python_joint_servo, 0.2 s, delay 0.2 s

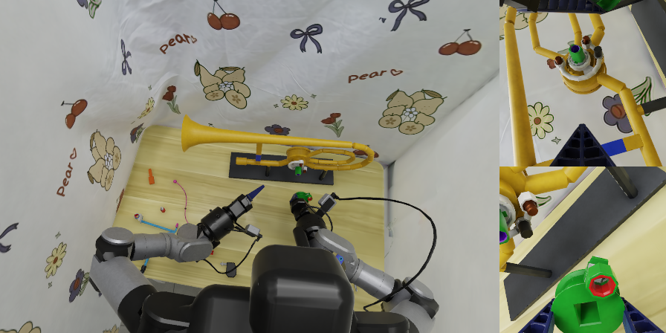R joints -29 -39 51 -120 6 71 23, 434 -106 125, 78 6 -62, -41 -71 -58, 53. L joints -46 54 -86 -97 -90 41 47, 445 31 187, 68 -73 -8, 14 24 -96, 0. Camera 20 56 1292, 41 2 -91, 7 -100 1
right.servo_j([-0.498, -0.674, 0.889, -2.095, 0.109, 1.247, 0.410])
right.gripper.move(0.053)
left.servo_j([-0.810, 0.943, -1.501, -1.700, -1.568, 0.718, 0.824])
left.gripper.move(0.000)

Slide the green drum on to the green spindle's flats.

right.servo_j([-0.372, -0.596, 0.946, -2.018, 0.588, 1.092, 0.604])
right.gripper.move(0.012)
